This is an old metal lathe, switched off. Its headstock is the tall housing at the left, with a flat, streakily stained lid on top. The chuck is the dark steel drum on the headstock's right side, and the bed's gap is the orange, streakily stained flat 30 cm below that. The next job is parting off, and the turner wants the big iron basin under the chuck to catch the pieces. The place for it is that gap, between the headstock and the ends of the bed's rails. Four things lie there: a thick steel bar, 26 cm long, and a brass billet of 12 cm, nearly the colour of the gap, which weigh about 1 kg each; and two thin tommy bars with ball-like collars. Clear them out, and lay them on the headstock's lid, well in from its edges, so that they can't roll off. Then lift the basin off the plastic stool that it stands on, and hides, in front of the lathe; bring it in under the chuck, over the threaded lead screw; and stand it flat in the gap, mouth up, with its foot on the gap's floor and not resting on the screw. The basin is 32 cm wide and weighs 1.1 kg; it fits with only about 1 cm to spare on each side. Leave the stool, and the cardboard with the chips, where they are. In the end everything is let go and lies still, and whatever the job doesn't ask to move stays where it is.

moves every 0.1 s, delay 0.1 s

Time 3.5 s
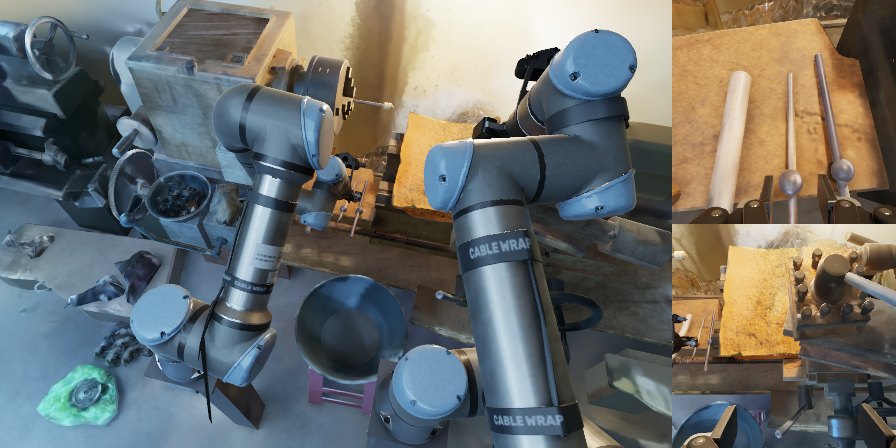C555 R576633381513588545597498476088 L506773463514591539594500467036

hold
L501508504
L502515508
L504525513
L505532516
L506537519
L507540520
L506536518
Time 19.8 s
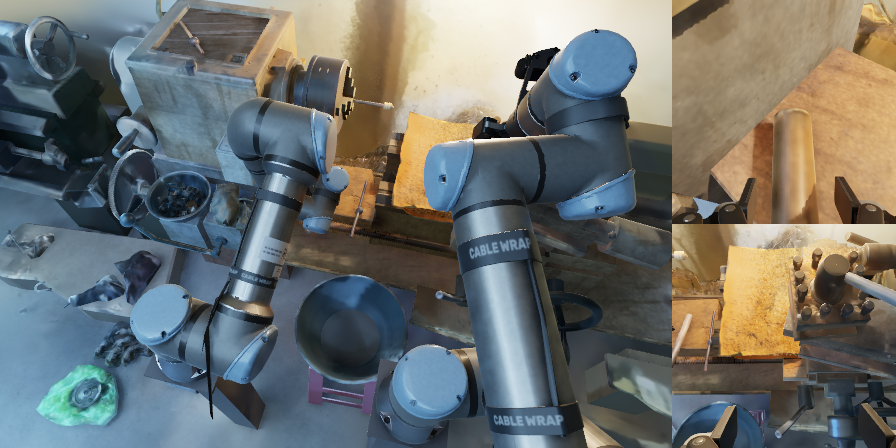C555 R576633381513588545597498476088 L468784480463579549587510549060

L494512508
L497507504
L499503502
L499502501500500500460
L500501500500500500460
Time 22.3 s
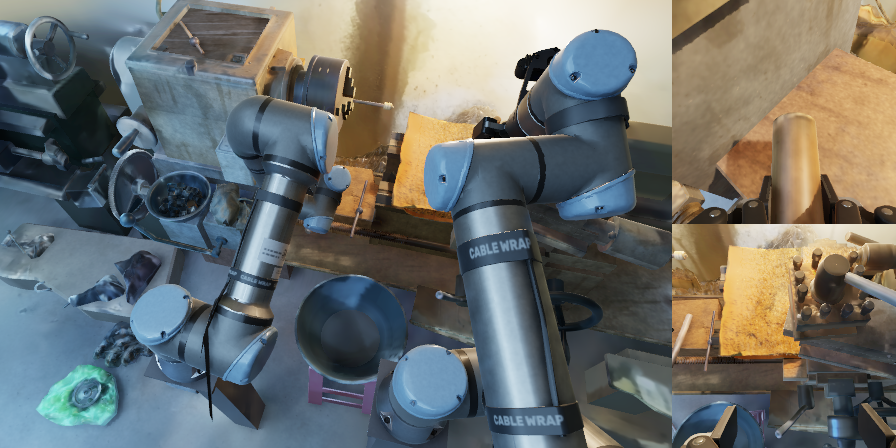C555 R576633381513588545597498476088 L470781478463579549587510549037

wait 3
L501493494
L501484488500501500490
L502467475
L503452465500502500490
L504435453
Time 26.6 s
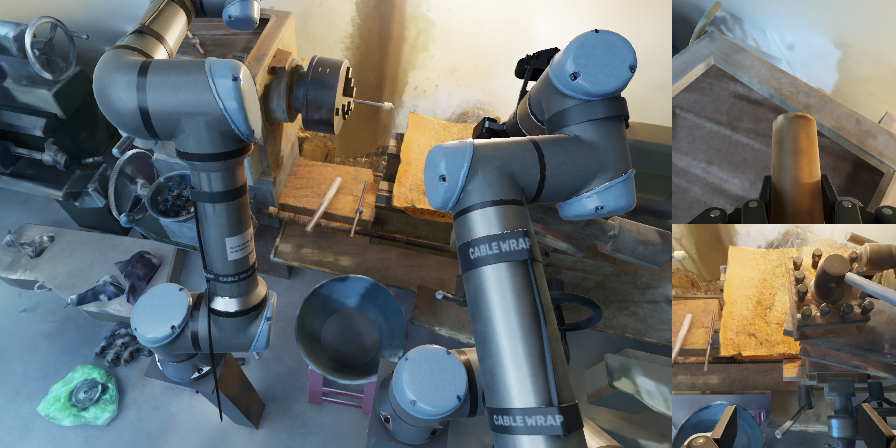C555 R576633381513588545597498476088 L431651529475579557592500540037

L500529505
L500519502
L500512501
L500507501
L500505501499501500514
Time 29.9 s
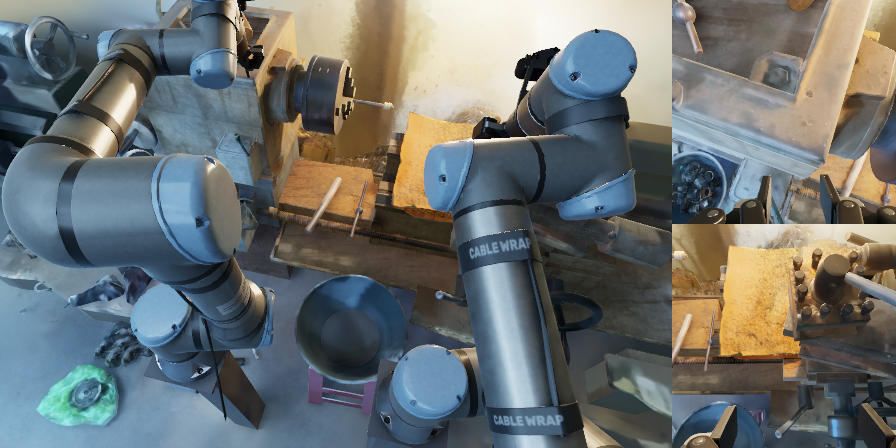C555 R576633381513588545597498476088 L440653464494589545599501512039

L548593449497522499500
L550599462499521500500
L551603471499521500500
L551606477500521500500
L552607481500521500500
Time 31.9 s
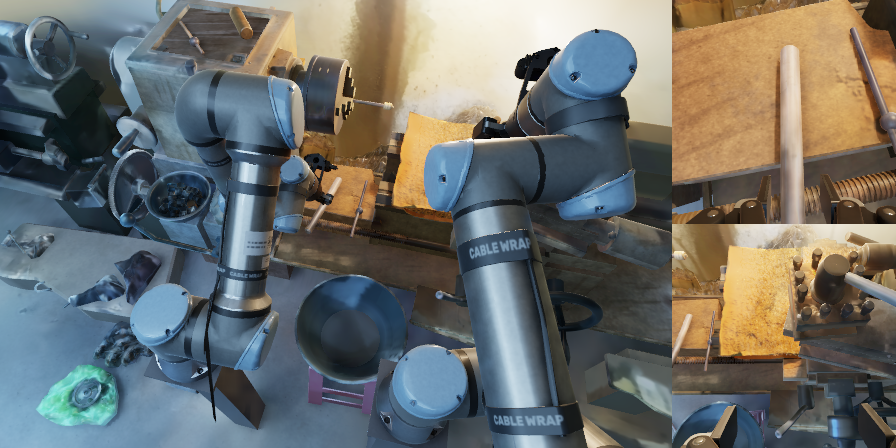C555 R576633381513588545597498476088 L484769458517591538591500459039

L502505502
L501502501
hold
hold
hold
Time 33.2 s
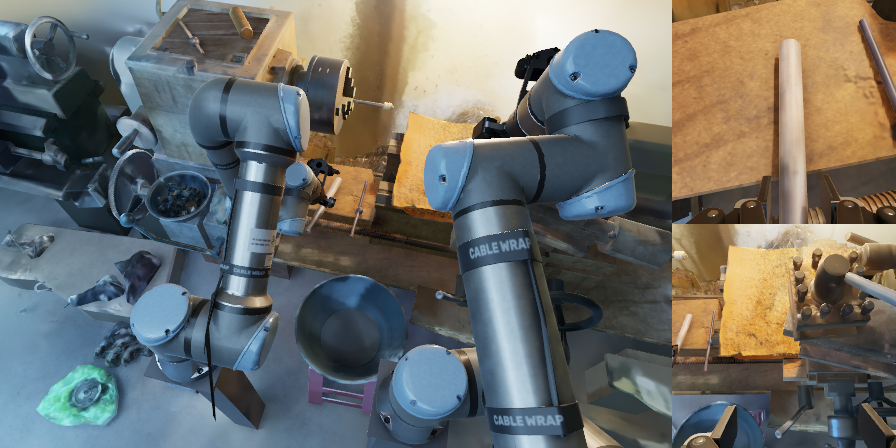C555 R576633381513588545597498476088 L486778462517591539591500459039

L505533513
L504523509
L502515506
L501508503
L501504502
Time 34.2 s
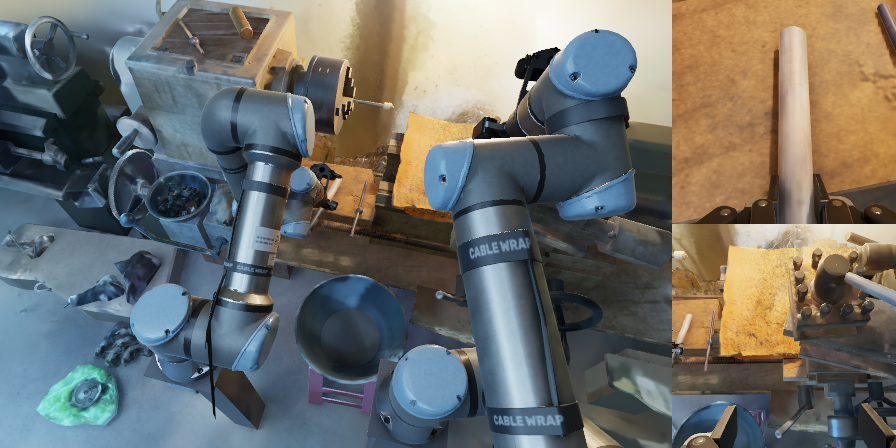C555 R576633381513588545597498476088 L488788466517591538591500459027

L499497498500500500474
L498491496500500500474
L497485493500500500474
L496477490
L495469490
L495470491
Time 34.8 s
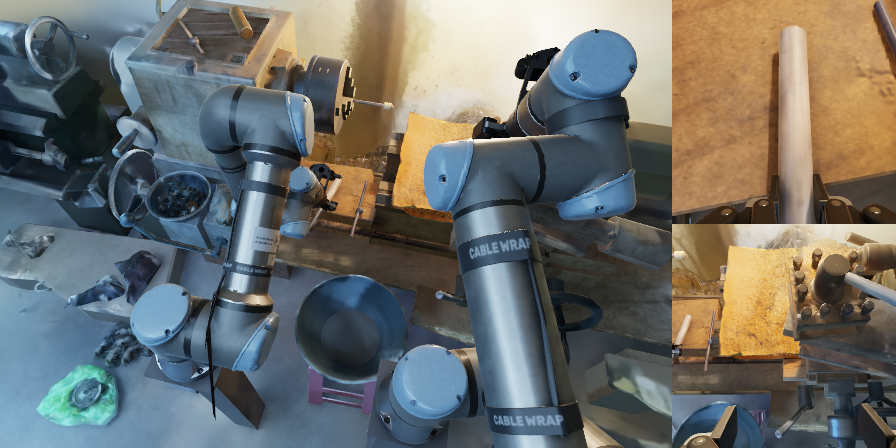C555 R576633381513588545597498476088 L487786464517591538591500459026

L495473492
L497480495
L498486497
L499491499
L499493501
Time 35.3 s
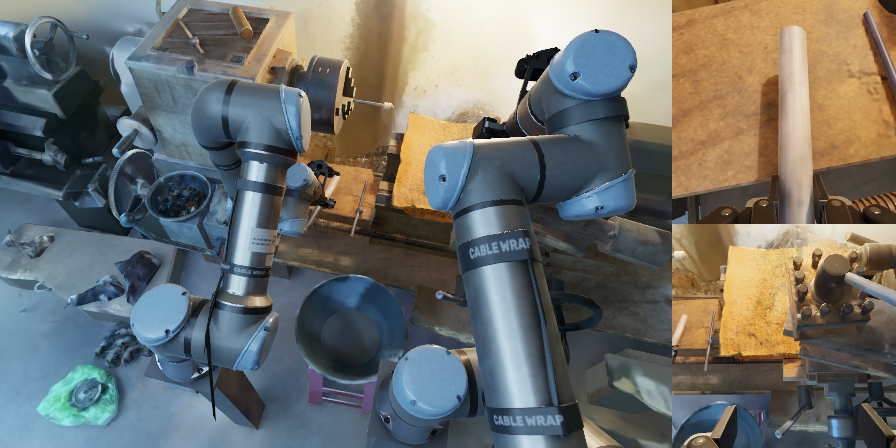C555 R576633381513588545597498476088 L486780462517591538591500459026

L500495501
L500496502
L500496502
L500497501
L500498501
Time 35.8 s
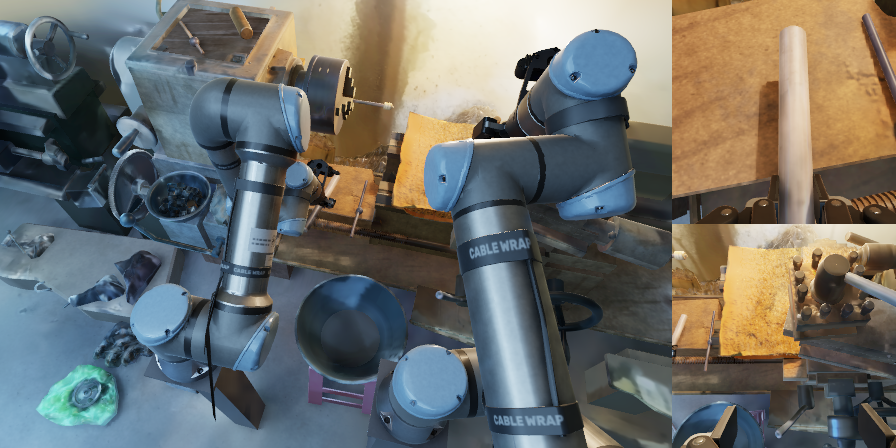C555 R576633381513588545597498476088 L486779462517591538591500459026

hold
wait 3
L498493493
L496485487500498500490
L492468474500497500490
L488453464500495500490
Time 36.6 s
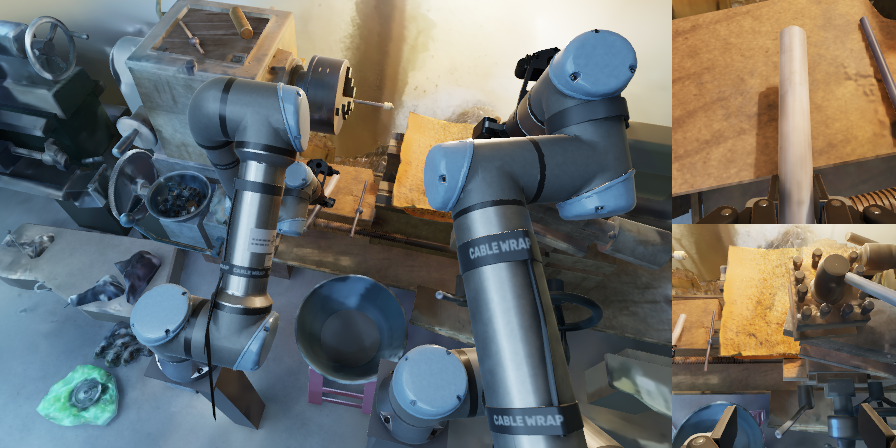C555 R576633381513588545597498476088 L486777461517591538591500459026

L484437452500494500490
L481426443500492500490
L479418437500492500490
L477414434500491500490
L475409436500491500490
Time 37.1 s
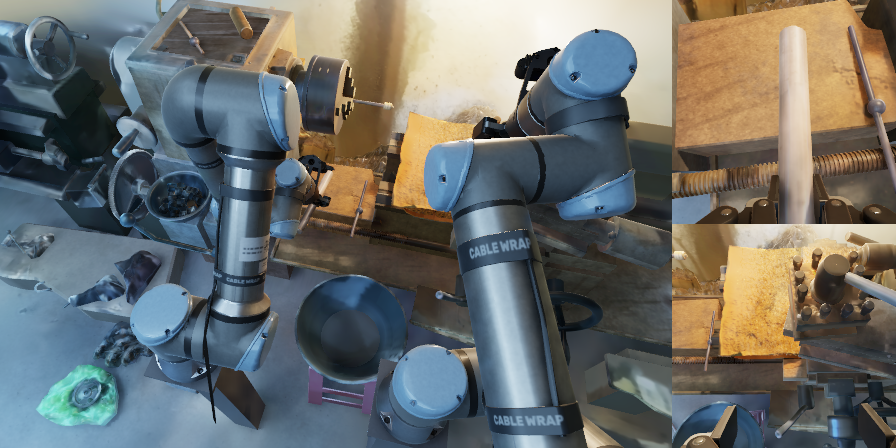C555 R576633381513588545597498476088 L481758447515591540594500466026

L473407439500490500490
L470403447499490500490
L467401454499490500490
L465398463499489500490
L463396471500489500490
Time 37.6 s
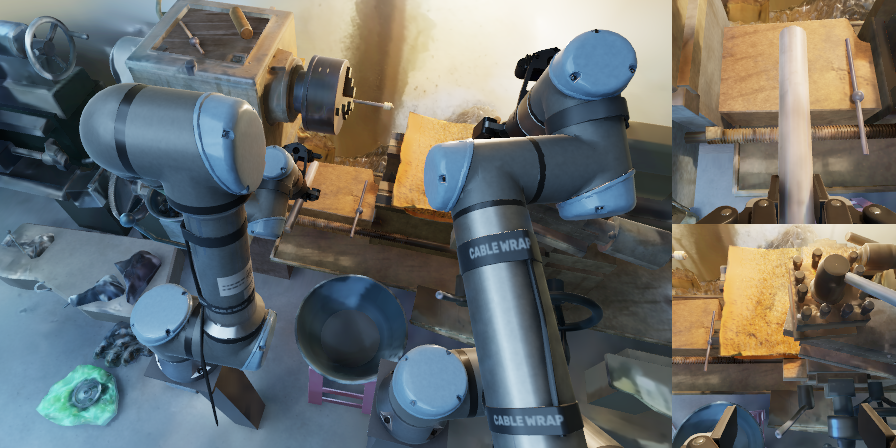C555 R576633381513588545597498476088 L473728431511591541597500475026

L461395481500489500490
L459394489500489500490
L458392498500489500490
L457392502500489500490
L457391506500489500490
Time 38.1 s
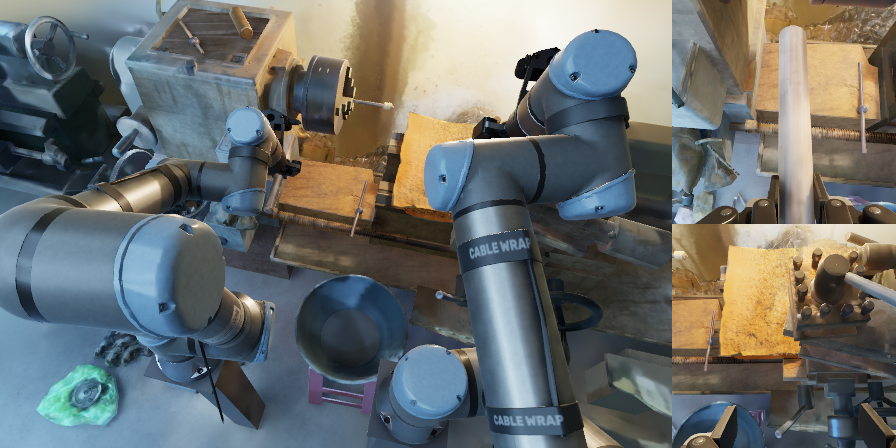C555 R576633381513588545597498476088 L461697426506591542599500486026

L457391507500490500490
L456392512500489500490
L455393517500489500490
L453399529500487500490
L451405540500486500490
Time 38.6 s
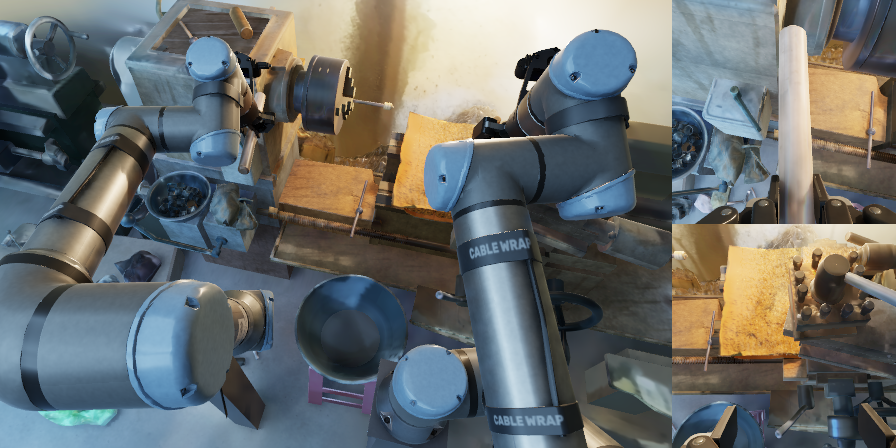C555 R576633381513588545597498476088 L449668429502591542600500496026

L449419557500485500490
L448432571500483500490
L450452585500483500490
L452469595501482501490
L456486602501483501490
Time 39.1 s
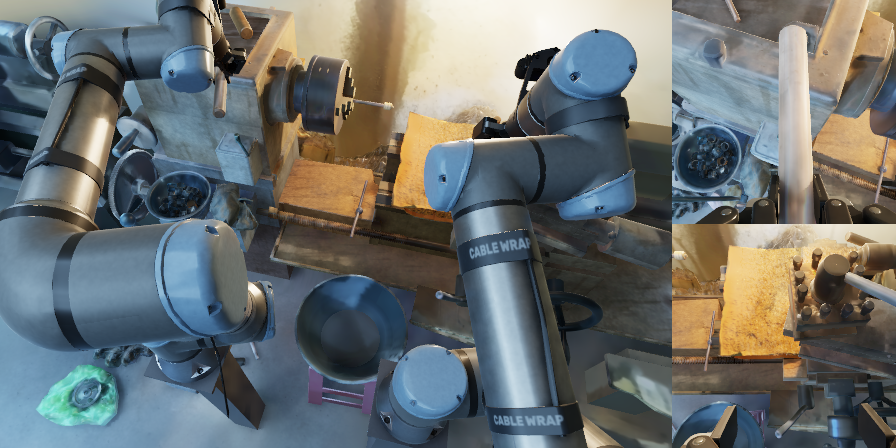C555 R576633381513588545597498476088 L435642444495590543599500512026

L459499607501483501490
L461507609501483501490
L463512611501483500490
L464515611501484500490
L464516611502484500490
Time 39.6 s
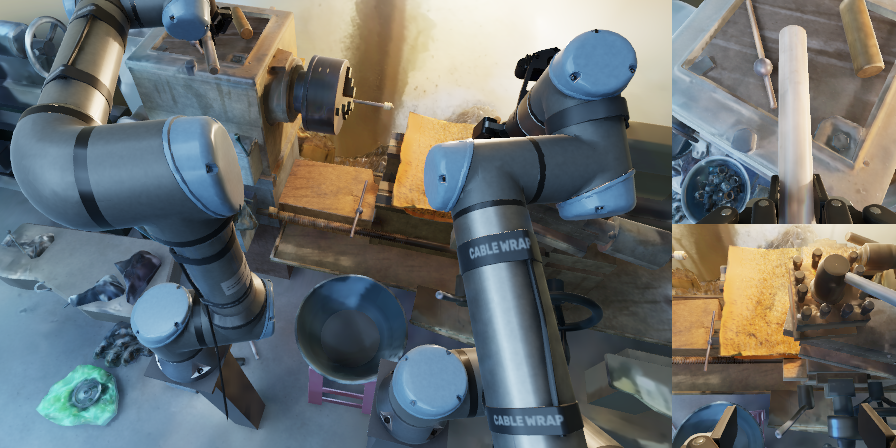C555 R576633381513588545597498476088 L421639479486590542595500531026

L464517610502484501490
L465519609502484501490
L470528593501486501490
L475539576500489500490
L484545552500492500490
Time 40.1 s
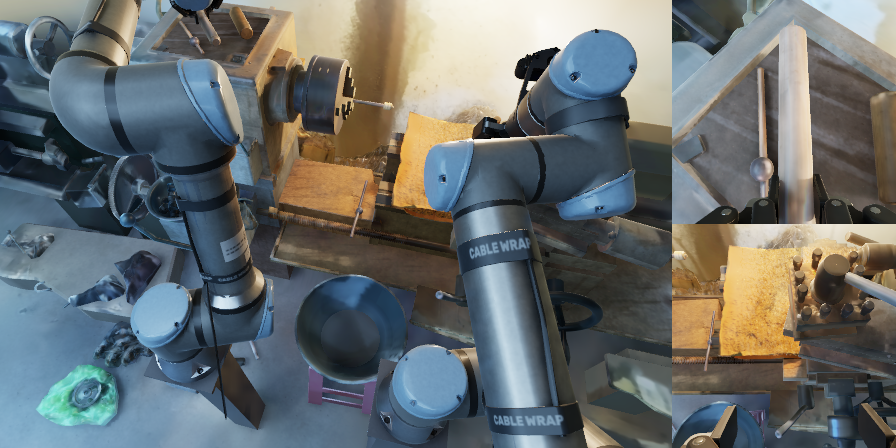C555 R576633381513588545597498476088 L411645511479589541589500546026

L490547533500495500490
L494542519
L497537510
L498528504
L499519502
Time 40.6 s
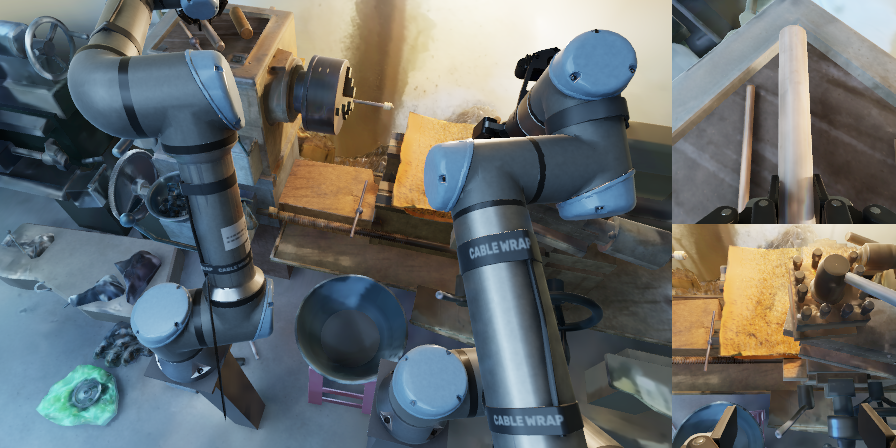C555 R576633381513588545597498476088 L408657521477589540586500550026

L499512501
L500507500
L500505500500500500514
L500503500500500500511
L500502500500500500511
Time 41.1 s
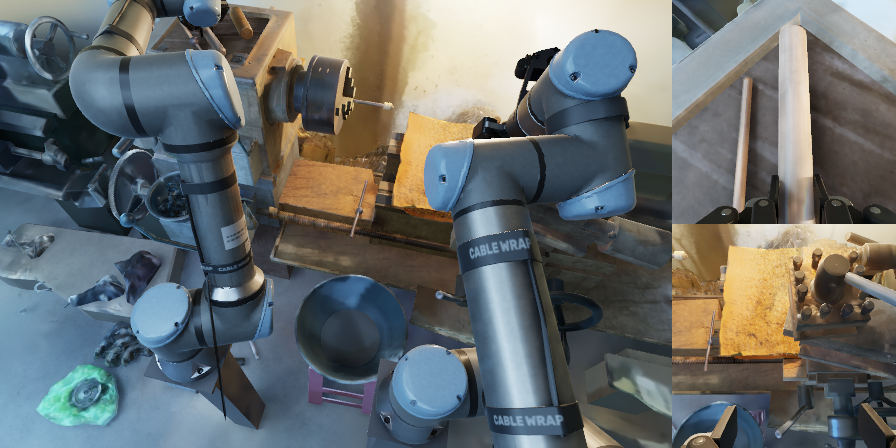C555 R576633381513588545597498476088 L407660522477589540586500551026

L500501500500500500511
L500500500499500500509
hold
hold
hold
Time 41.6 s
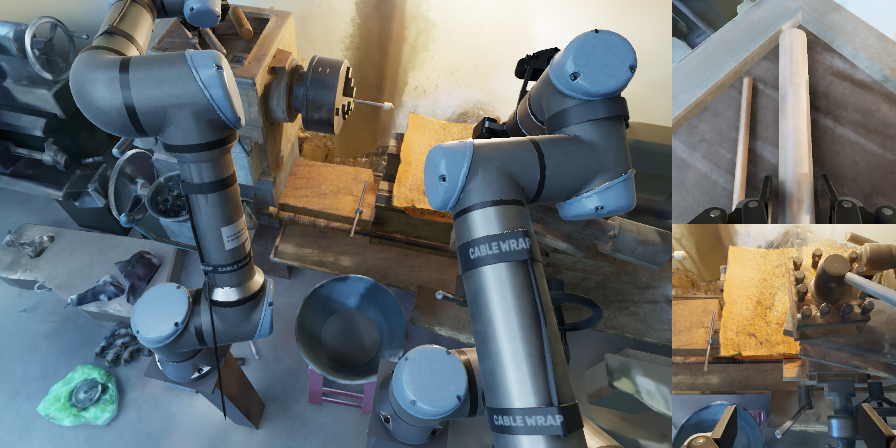C555 R576633381513588545597498476088 L407661522477589540586500551038

hold
hold
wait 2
L501490499
L502480499
L505462491500501500500
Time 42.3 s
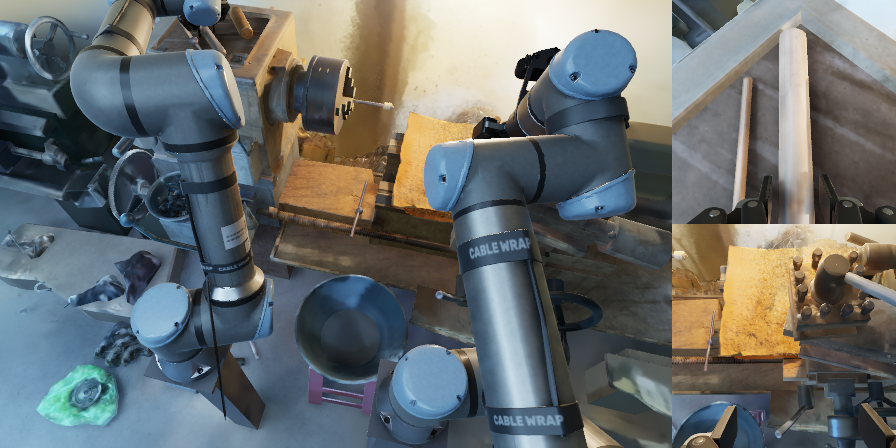C555 R576633381513588545597498476088 L407661522477589539586500551038

L508446484500502500500
L518449460500506500500
L527457438500510500500
L535472418500514500493
L540486405499516499493
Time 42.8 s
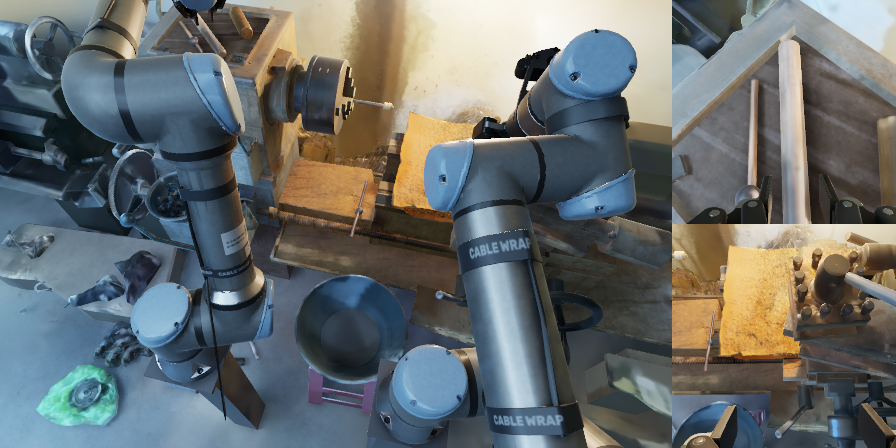C555 R576633381513588545597498476088 L410649516478589539588500548038

L543494399499517499490
L545499396499518499490
L548506396499518499493
L550511397499518499494
L554522402499518498494
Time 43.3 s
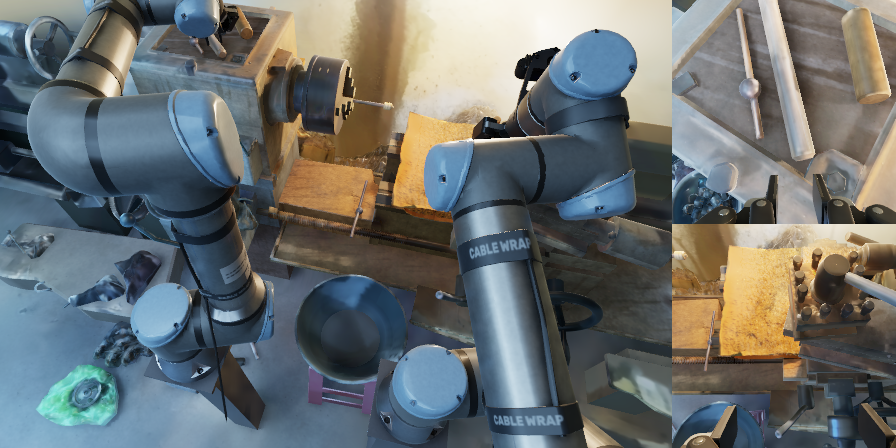C555 R576633381513588545597498476088 L424646484487590541595500531028

L557530406499518497495
L562543416499518495500
L565552423499518494500
L567564436499517493500
L568572445499516493500
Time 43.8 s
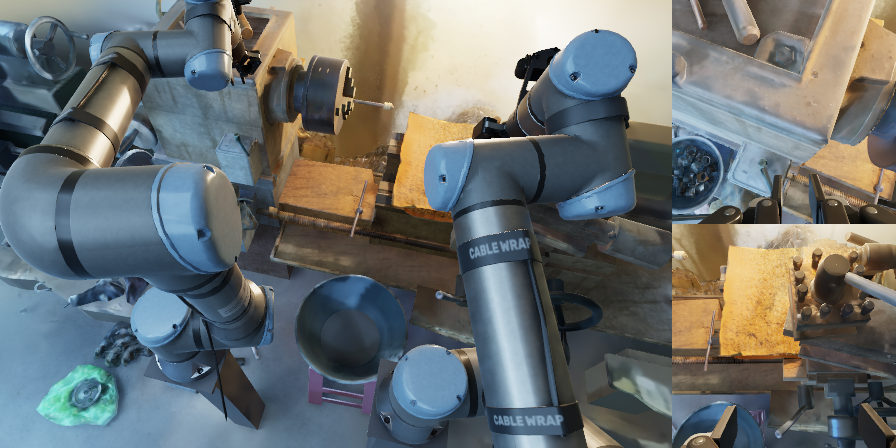C555 R576633381513588545597498476088 L442656457498591542599497513023

L568579457500514492500
L568584466500513492500
L568587472500512491500
L568590476500512491500
L568591478499512490500
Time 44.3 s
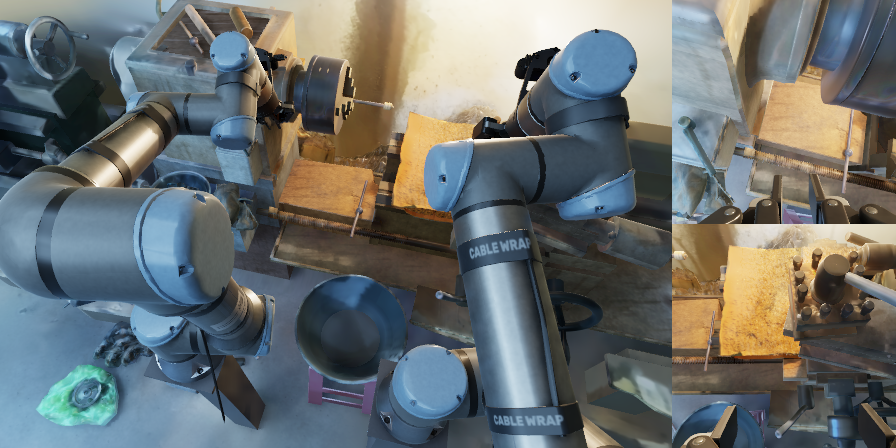C555 R576633381513588545597498476088 L462679445511591541599488498023

L567592479499512490500
L566593482499511491500
L565594485499510491500
L563595493500509492500
L561596499500508493500
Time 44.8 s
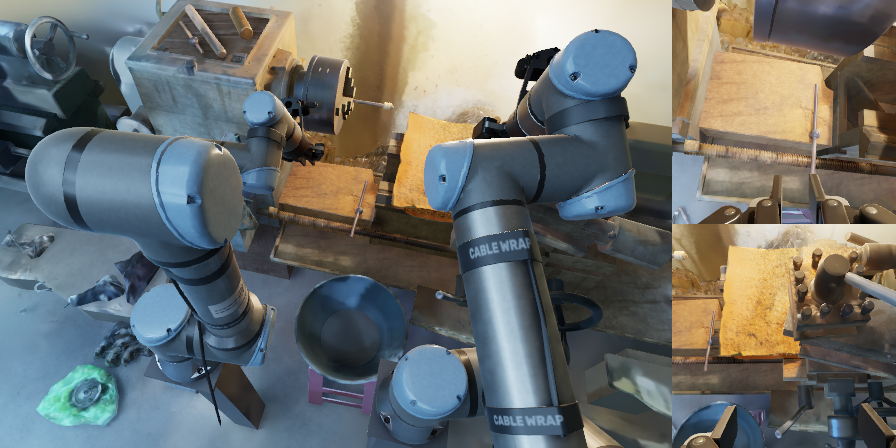C555 R576633381513588545597498476088 L482707440525589538597479486023

L557597509500507494500
L554598517500506495500
L550597527500505496500
L546597535500503497500
L542595542
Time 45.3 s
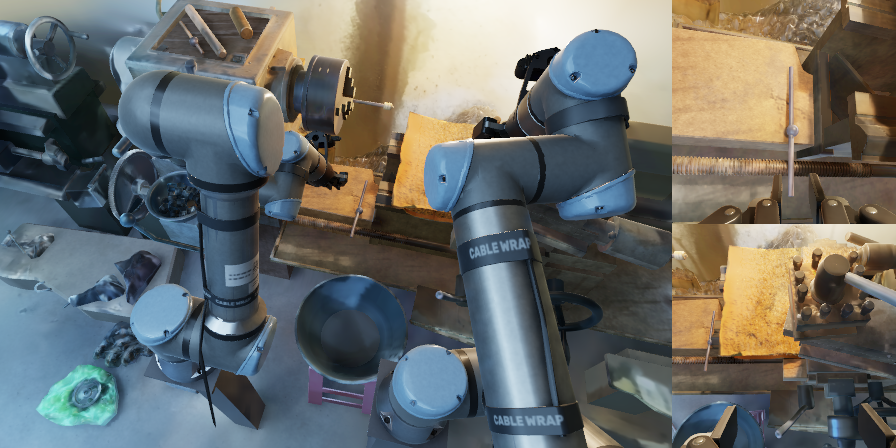C555 R576633381513588545597498476088 L499736444533588536594473480023

L539594546
L534585544
L529577541
L522561533
L517547525
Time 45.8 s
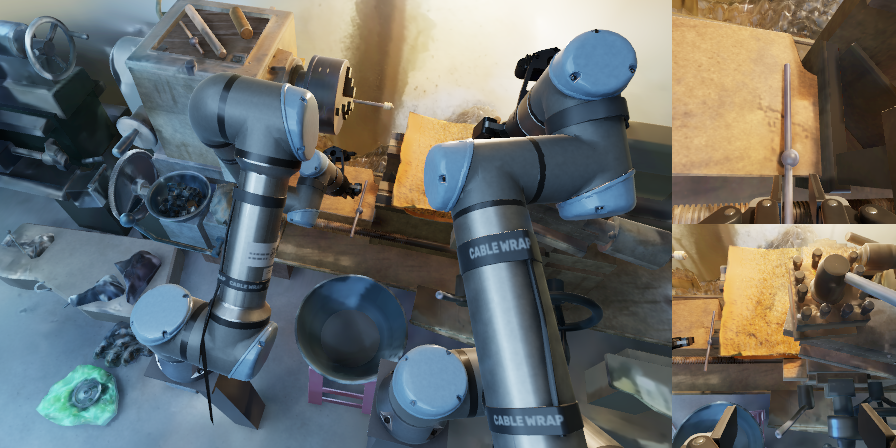C555 R576633381513588545597498476088 L511763457534587535594472478023

L511530516
L507518510
L504509505
L502504503
hold
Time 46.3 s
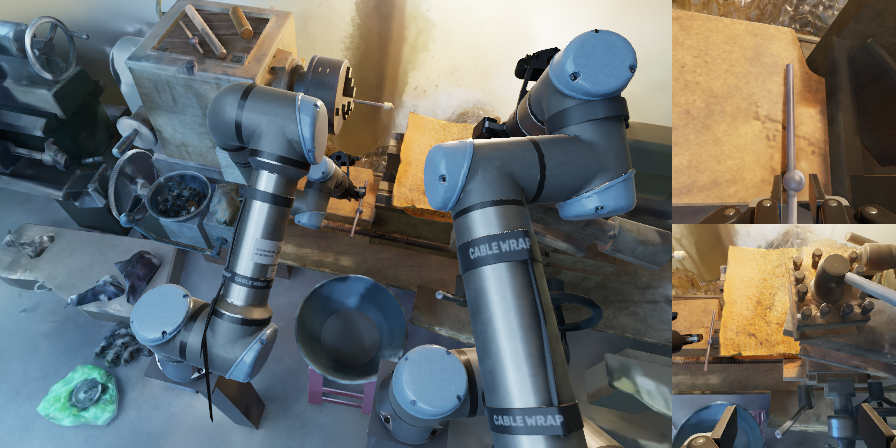C555 R576633381513588545597498476088 L514772462534587535594472478023

hold
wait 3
L503507503
L506515506
L509525510
L512532513
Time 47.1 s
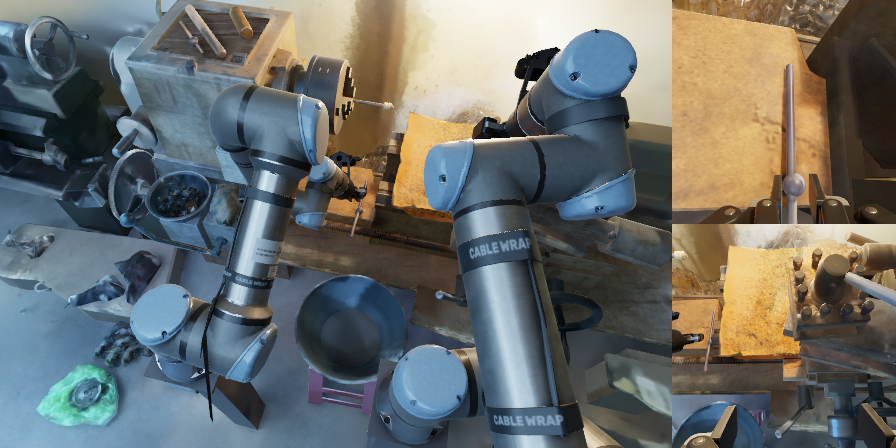C555 R576633381513588545597498476088 L515773463534587535594472478023

L514537515500501501500
L515539516
L514535514
L512531512
L508522508
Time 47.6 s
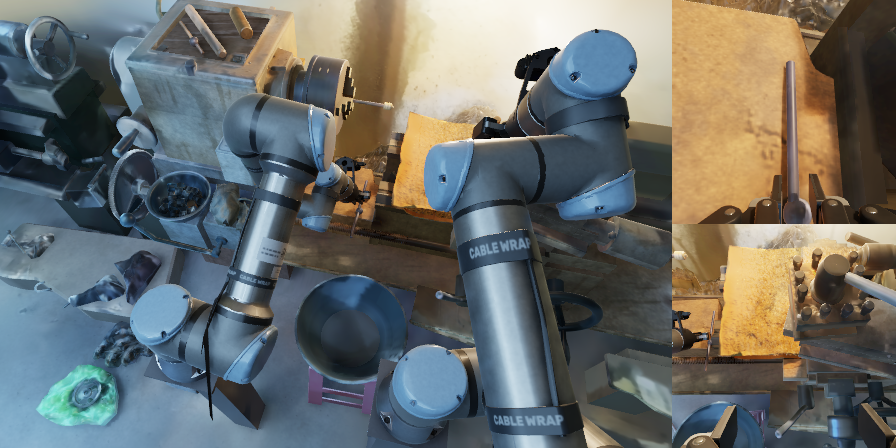C555 R576633381513588545597498476088 L518783467534587535594472478023

L505514505
L503508502
L501504501
L501502500500500500477
L500501500500500500477
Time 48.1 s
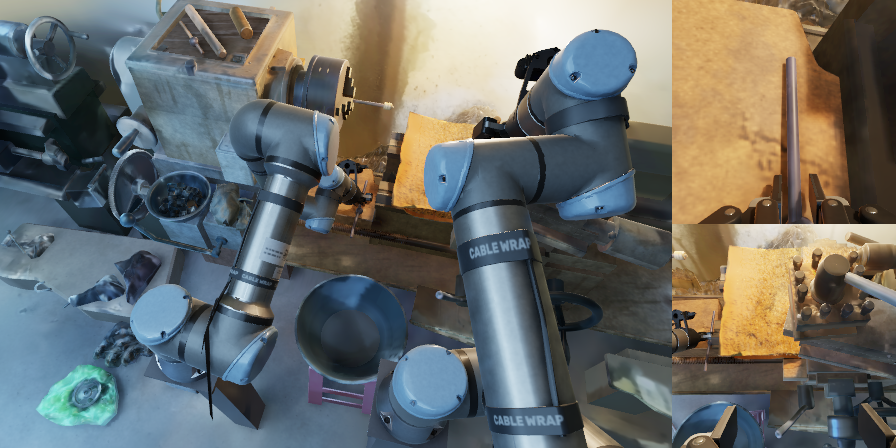C555 R576633381513588545597498476088 L521788469534587535594473478023

L500499500500500500477
hold
L500499500500500500489
L500499500500500500490
L497493497500500500490
L495487495
L492479492
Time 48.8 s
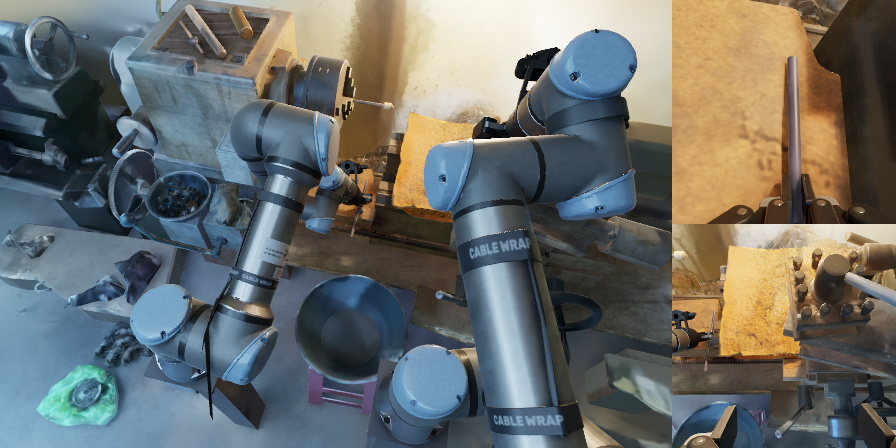C555 R576633381513588545597498476088 L520789469534587535594473478011

L490472491
L490473491
L491476492
L494483495
L496489497
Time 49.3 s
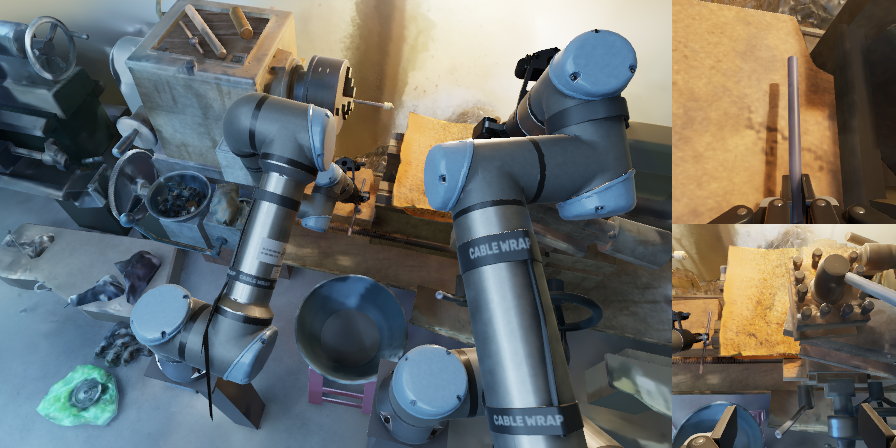C555 R576633381513588545597498476088 L518783466534587535594473478011

L498493499
L499496500
L499497501
L500498501
L500498501
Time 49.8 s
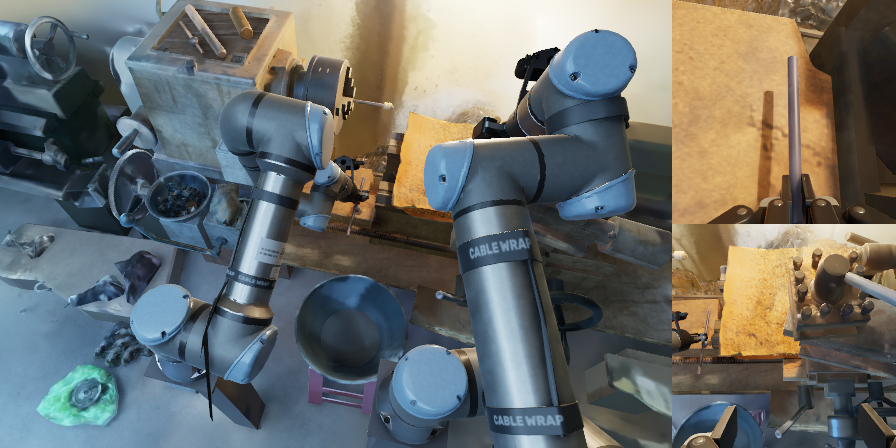C555 R576633381513588545597498476088 L517780466534587535594473478011

hold
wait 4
L496493494
L493485487500500502490
L486469475501500504490
L481455465502500506490
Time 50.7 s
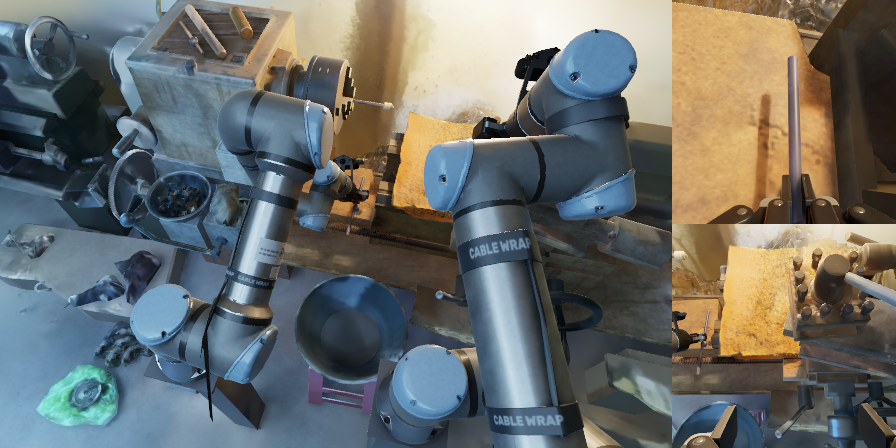C555 R576633381513588545597498476088 L517779465534587535594473478011

L475440452502500509490
L470430443503500510490
L466422437503500512490
L464418433503500512490
L461414435503500512490
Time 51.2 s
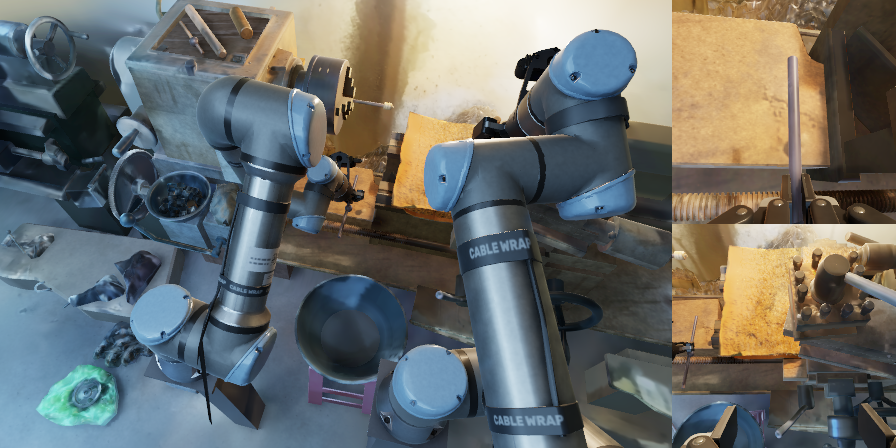C555 R576633381513588545597498476088 L510762453527589537595481477011

L459412437502499512490
L455409444502498511490
L453407451502497510490
L449405460502496508490
L447403468501495507490
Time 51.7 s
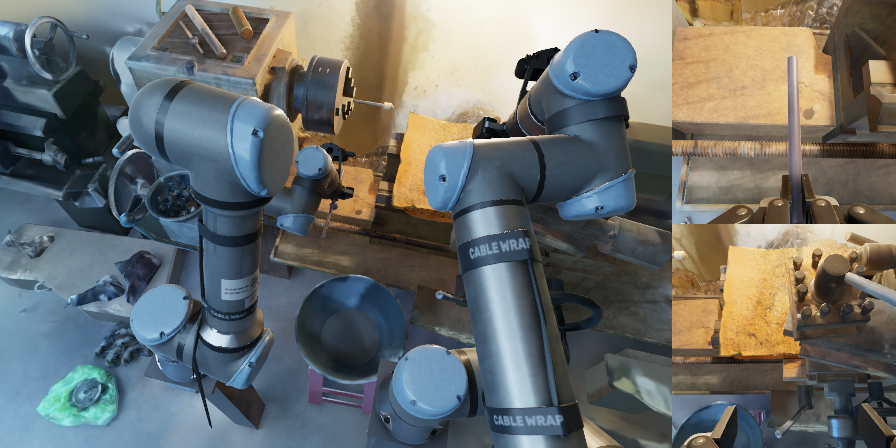C555 R576633381513588545597498476088 L496732433515591540597494478011

L444402480501494505490
L442401488501493504490
L441402497500492503490
L440401504500491502490
L439401509500491501490
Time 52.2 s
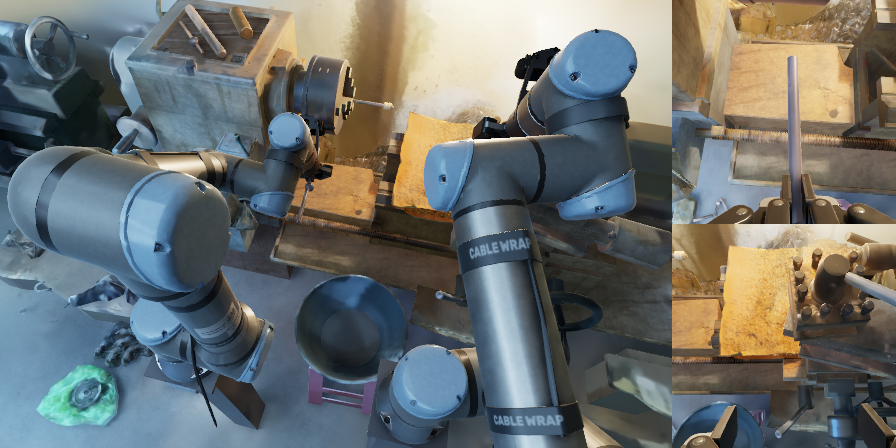C555 R576633381513588545597498476088 L480703428507591541599499485011

L439401512500491500490
L439400513500491500490
L439400514500490500490
L439402518500490500490
L438403522500489500490
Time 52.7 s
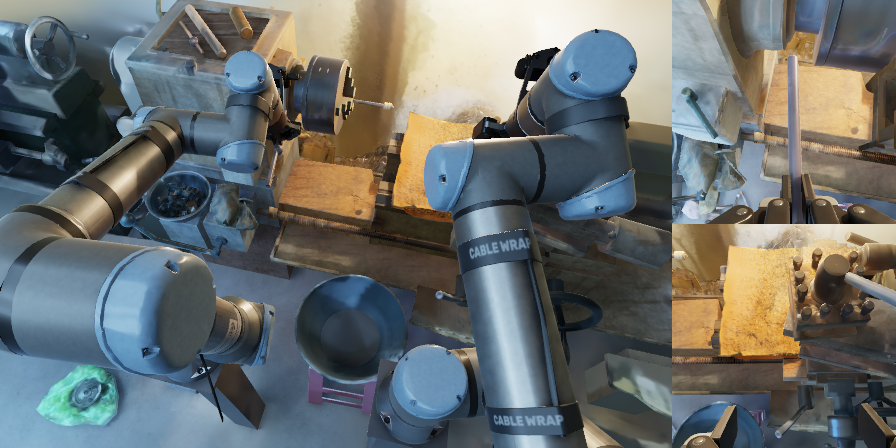C555 R576633381513588545597498476088 L462673432503591542600500494011

L438409534500487500490
L438415545500486500490
L440428561500484500490
L442440574500483500490
L448458588500482500490
